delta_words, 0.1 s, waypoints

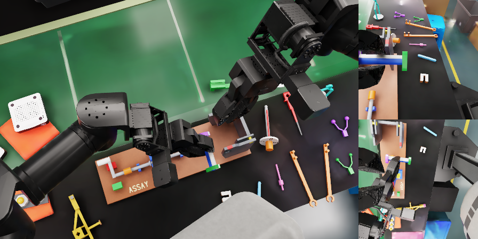R 93 748 226, -33 88 -33, -83 -44 -35, 21. L 73 976 210, 61 78 -8, -78 59 -21, 19. Camera 1142, 0 96 29, 100 0 0

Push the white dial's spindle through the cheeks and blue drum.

R up 1 tipaway 0 open 1 L right 36 up 22 away 65 tipaway 1 ccw 3 tipright 9 close 14
